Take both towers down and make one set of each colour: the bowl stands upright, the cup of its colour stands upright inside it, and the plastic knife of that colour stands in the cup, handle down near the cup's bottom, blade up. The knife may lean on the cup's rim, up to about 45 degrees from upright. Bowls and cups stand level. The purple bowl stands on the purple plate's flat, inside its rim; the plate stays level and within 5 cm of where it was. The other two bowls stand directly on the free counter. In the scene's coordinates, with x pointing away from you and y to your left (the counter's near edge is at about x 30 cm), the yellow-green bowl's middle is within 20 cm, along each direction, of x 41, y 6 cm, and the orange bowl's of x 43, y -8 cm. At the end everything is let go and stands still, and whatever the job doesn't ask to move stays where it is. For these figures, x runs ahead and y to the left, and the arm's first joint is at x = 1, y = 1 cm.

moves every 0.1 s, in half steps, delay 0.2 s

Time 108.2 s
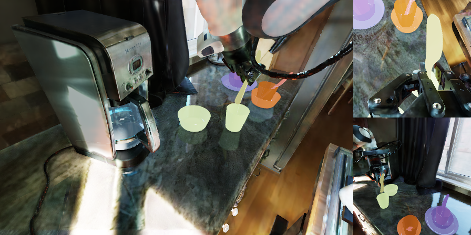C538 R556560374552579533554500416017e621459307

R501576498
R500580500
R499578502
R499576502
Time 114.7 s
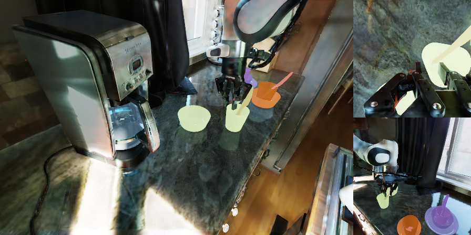C538 R547587378508599487553485417031e619461318

R501506504506498502472
R501504504506498502482
R501504503504498501491
R501502503
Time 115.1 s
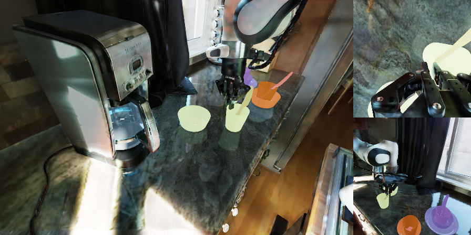C538 R547588378507599487553485417003e619461318

R501502503
R501502503
R501502503
R501502503
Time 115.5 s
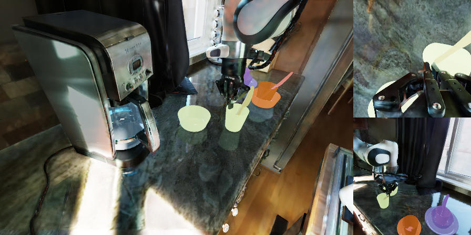C538 R547588378507599487554485417003e619461318

R501502503
R504504501
R504504499
R504504499
R506502500
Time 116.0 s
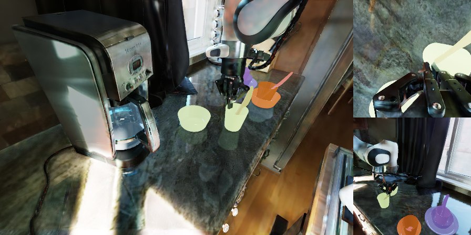C538 R546588378506599488554486417003e619461318

R506504500
R506504500
R506504500
R506504500
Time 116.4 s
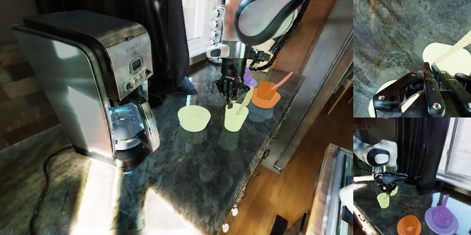C538 R547588378506599489554487417003e620461318

R504486499
R504470499
R494430500
R483390501
R449368503
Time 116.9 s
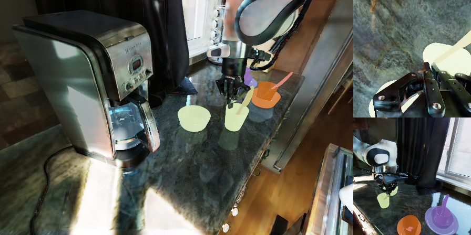C538 R547587378506599490555488417003e620460316

R416362507
R382400509
R356440512495504496497
R347488513494506494497
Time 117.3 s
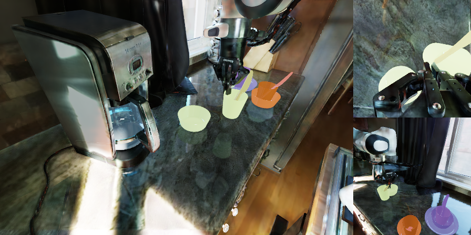C538 R539569379505600492556491418003e620460315

R346524517492506491497
R371536519492506491497
R396536518492506493497
R433518515494506494497
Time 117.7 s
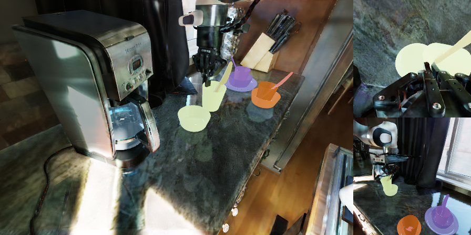C538 R519569380505600492557491418003e612463322

R459500510494506494497
R475488505495506494497
R484482499495506496497
R489484496495506496497
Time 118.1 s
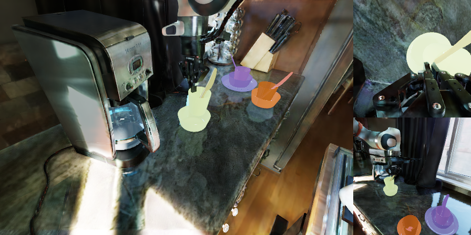C538 R512573382506599491557489418003e605467328

R489486495495506496497
R490490497497506497497
R492494500
R495500503
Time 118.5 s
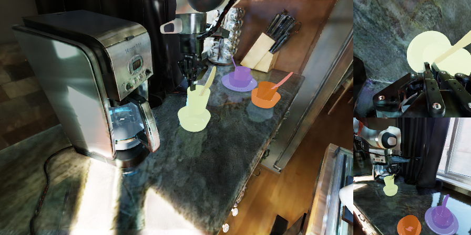C538 R512571382507599490555488417003e605468329

hold
R503502503
hold
hold
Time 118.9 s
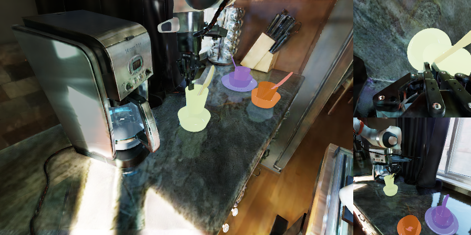C538 R511571382507599489554487417003e604468330

hold
hold
hold
hold
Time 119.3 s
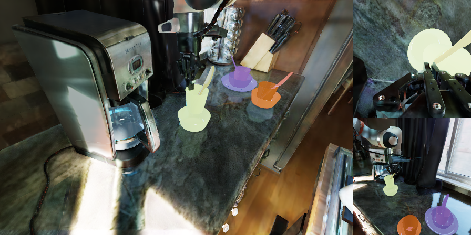C538 R511571382507599489554487417003e604468330

hold
hold
hold
hold
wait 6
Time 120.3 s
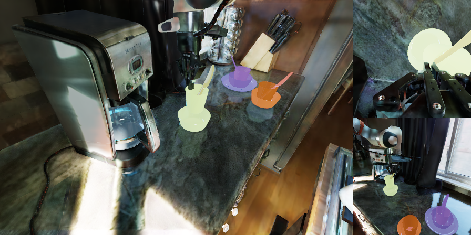C538 R511571382507599489554487417003e604468330

hold
hold
hold
hold
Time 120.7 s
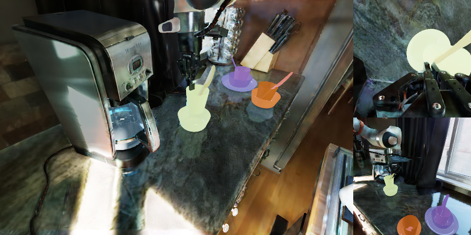C538 R511571382507599489554487417003e604468330

hold
R498518499
R498534499
R498556499
R496570501
R492574504
R490572505
R489560507
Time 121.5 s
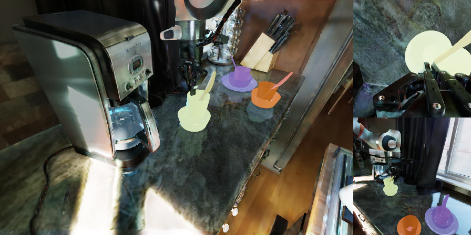C538 R512577381508599489554487417003e604468330

R487550509
R487532509
R487522509
R487514507499500502523
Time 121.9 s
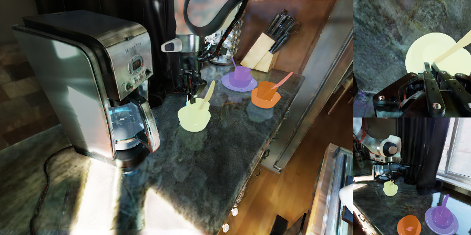C538 R513585381508599489554486417003e602470332

R487510507499500502523
R487510507499500502521
R487510507499500502512
R488510505
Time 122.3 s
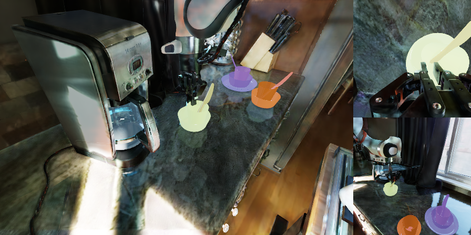C538 R513586381508599489554487417022e602470332

R489508503
R489506503
R491502501
R494498500
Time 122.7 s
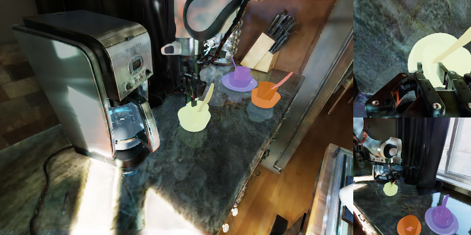C538 R512587382507599489554487417026e601471333

R496498499
hold
hold
hold
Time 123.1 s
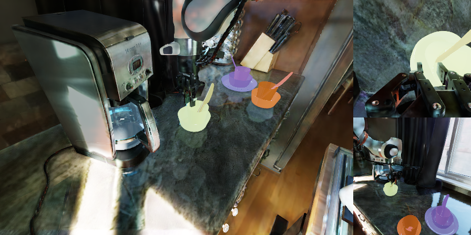C538 R511587382507599489554487417026e600471333

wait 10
R500478500
R499458504
R496412507504500501540
R495372509505500504540
R495344509509500505540
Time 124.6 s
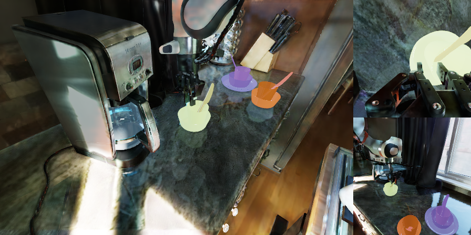C538 R511584382507599488554486417029e601470332

R498334508510500507540
R499362504509500505536
R502396501507500504527
R502444501504500501519
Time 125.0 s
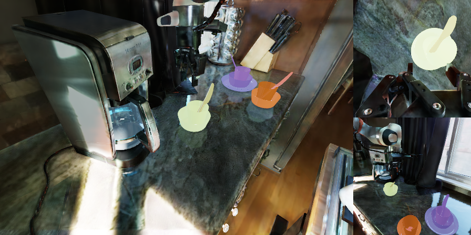C538 R509565384505600492555491417060e605468329

R502476501502502501510
R501496503
R503500503
hold
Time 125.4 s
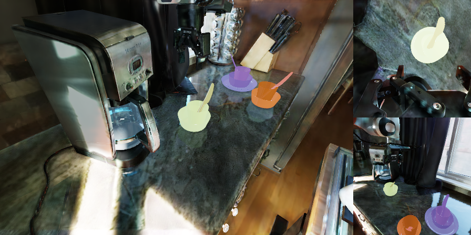C538 R509554384504600494555493417083e608465326

hold
hold
hold
hold
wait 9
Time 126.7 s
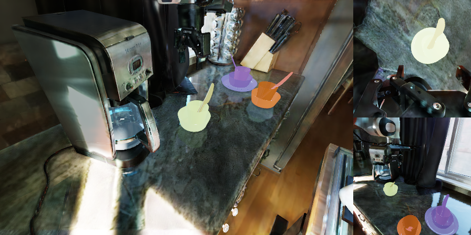C538 R510555384504600494554493416083e608465326

hold
hold
hold
hold
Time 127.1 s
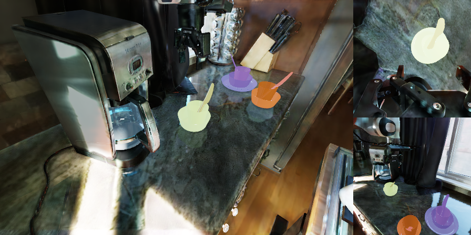C538 R510555384504600494554493416083e608465326

done
